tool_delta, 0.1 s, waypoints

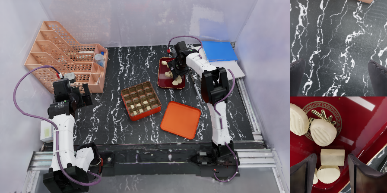R 172 930 690, -17 93 34, 89 0 45, 46. L -347 777 434, -18 71 68, 97 0 25, 92. Camera 954, -3 86 51, 100 3 0

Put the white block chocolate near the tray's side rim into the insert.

R499501500499501502501 L499500500500500500500
